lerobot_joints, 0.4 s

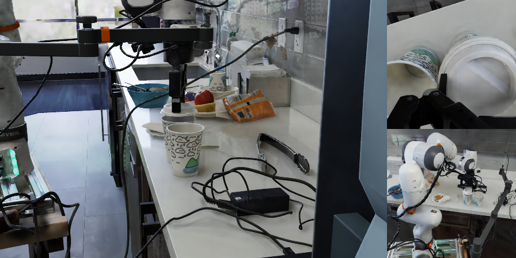R joints -20 -2 -22 -128 -1 127 -10, 384 -347 139, -1 0 -100, 52 85 -1, 77. Camera -111 -1482 424, 41 87 -26, 90 -43 -1
{"j1.pos": -19.7, "j2.pos": -2.0, "j3.pos": -22.1, "j4.pos": -128.2, "j5.pos": -0.9, "j6.pos": 126.7, "j7.pos": -10.2, "grip.pos": 87}

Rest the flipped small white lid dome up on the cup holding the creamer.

{"j1.pos": -19.8, "j2.pos": -1.8, "j3.pos": -22.2, "j4.pos": -129.7, "j5.pos": -0.5, "j6.pos": 128.7, "j7.pos": -11.1, "grip.pos": 42}
